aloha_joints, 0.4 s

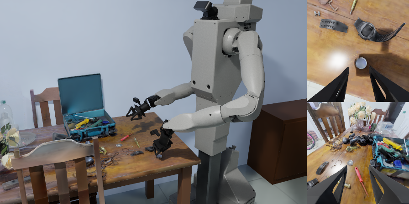R joints 30 -7 -10 111 -8 -13 5, 451 -337 159, 94 -4 -35, -3 -100 4, 56. L joints 46 34 -89 -88 20 38 31, 459 -12 42, 2 -38 -93, -100 -4 0, 50. Torso joints -92. Base. Head -23 60. Camera 1382 1110 894, -58 -74 -34, -79 62 0
[0.798, 0.594, -1.554, -1.535, 0.357, 0.662, 0.532, 0.56, 0.518, -0.131, -0.175, 1.940, -0.134, -0.226, 0.084, 0.62, -0.092, 0.000, 0.000, 0.000, -0.410, 1.045]

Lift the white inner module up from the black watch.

[0.777, 0.570, -1.556, -1.507, 0.356, 0.655, 0.514, 0.58, 0.518, -0.131, -0.175, 1.940, -0.134, -0.226, 0.084, 0.61, -0.092, 0.000, 0.000, 0.000, -0.409, 1.044]
